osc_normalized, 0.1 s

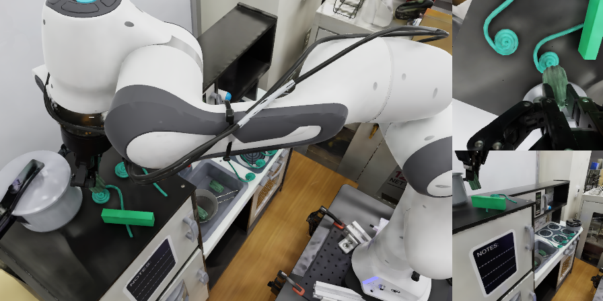R 584 361 452, 24 16 -96, -51 86 1, 18. Camera 215 506 964, 31 -50 -81, -85 -53 0

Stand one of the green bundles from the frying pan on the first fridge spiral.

[0.003, 0.001, -0.002, 0.000, 0.000, 0.000, 1.00]
